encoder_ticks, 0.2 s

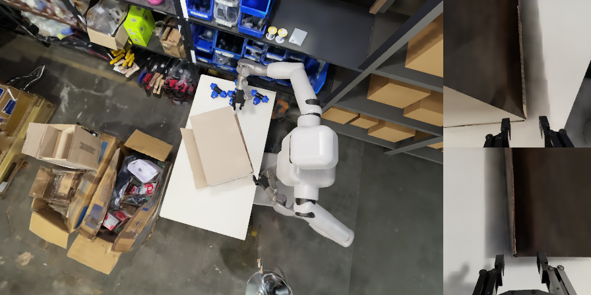R joints 26 67 -47 -60 15 -55 68, 340 -376 182, 1 68 -73, 86 36 35, 39. L joints 62 22 11 -133 36 6 -31, 158 62 160, 47 -59 -66, -87 -41 -25, 34. Camera 369 239 1588, 3 -23 -97, -99 -14 0
2343,2813,1516,1362,2224,1421,2825,39,2749,2293,2171,535,2455,2119,1692,34

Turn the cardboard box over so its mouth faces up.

2356,2810,1509,1364,2222,1419,2836,38,2747,2286,2177,536,2466,2118,1687,34
